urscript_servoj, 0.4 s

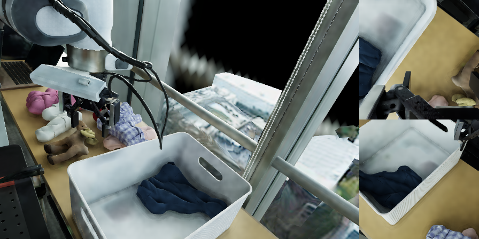R joints 4 -1 5 -145 -2 146 -30, 459 70 204, 3 0 -100, -65 76 -2, 79. Camera 293 -411 554, 61 63 -48, 78 -58 22
servoj([0.0718, -0.0237, 0.0787, -2.5348, -0.0287, 2.5516, -0.5309])
rq_move(28)

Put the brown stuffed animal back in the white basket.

servoj([0.1417, 0.1051, 0.1489, -2.4033, -0.0439, 2.5111, -0.6132])
rq_move(27)
